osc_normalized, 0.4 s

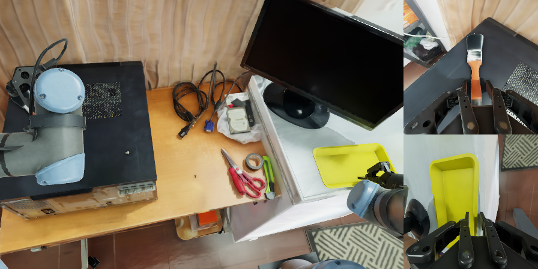R 225 -605 127, 44 -3 -90, -89 7 -44, 25. L 524 235 201, 40 34 -85, 65 -76 0, 44. Camera 72 6 851, 46 -20 -86, -21 -97 11

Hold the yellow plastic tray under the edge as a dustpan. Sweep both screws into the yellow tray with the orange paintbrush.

[0.004, 0.000, -0.005, -0.012, 0.007, -0.011, 0.99, 0.000, 0.002, 0.000, 0.001, -0.005, 0.003, 1.00]
